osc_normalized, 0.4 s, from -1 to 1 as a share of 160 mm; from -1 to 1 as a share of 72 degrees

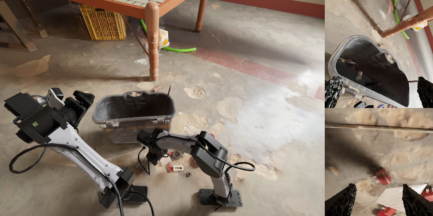R 177 90 35, -1 -1 -100, 77 -64 0, 59. L 236 361 427, 87 -9 -49, 34 -62 71, 94. Camera -101 56 850, 62 2 -78, 4 -100 1

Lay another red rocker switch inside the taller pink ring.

[-0.003, -0.004, 0.003, 0.000, 0.000, 0.000, -0.25, 0.000, 0.000, 0.000, 0.000, 0.000, 0.000, -1.00]
